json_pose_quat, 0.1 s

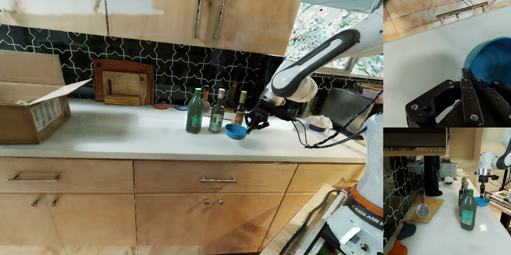R 466 -34 87, 20 20 -96, 70 66 29, 3. Camera 51 663 445, 69 -57 -44, -59 -80 10
{"arm": {"position": [0.466, -0.034, 0.087], "rotation": [0.054, 0.392, 0.908, 0.134], "gripper": 0.003}}

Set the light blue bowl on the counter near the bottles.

{"arm": {"position": [0.491, -0.003, 0.081], "rotation": [0.052, 0.402, 0.906, 0.121], "gripper": 0.000}}
